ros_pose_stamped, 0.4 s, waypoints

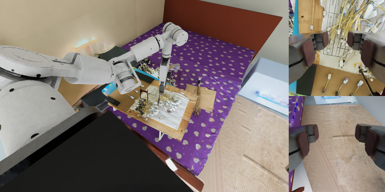R 717 -437 -7, 73 -3 -68, -4 -100 0, 101. L 634 437 41, 1 -3 -100, -89 -46 1, 59. Base. Head 45 50. Camera 44 47 798, 46 45 -76, 70 -71 0
right_pose: {position: {x: 0.7168, y: -0.4369, z: -0.0073}, orientation: {x: 0.916, y: -0.018, z: 0.401, w: 0.006}}
right_gripper: {position: 0.1010}
left_pose: {position: {x: 0.6340, y: 0.4369, z: 0.0410}, orientation: {x: 0.854, y: -0.520, z: 0.013, w: 0.012}}
left_gripper: {position: 0.0587}
base: {forward: 0.0000, left: 0.0000, turn_left: 0.000}
head: {pan: 0.779, tilt: 0.869}

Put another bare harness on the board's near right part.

right_pose: {position: {x: 0.7166, y: -0.4369, z: -0.0078}, orientation: {x: 0.916, y: -0.016, z: 0.401, w: 0.008}}
left_pose: {position: {x: 0.6356, y: 0.4353, z: 0.0321}, orientation: {x: 0.854, y: -0.520, z: 0.014, w: 0.012}}
left_gripper: {position: 0.0248}
base: {forward: 0.0000, left: 0.0000, turn_left: 0.001}
head: {pan: 0.776, tilt: 0.870}
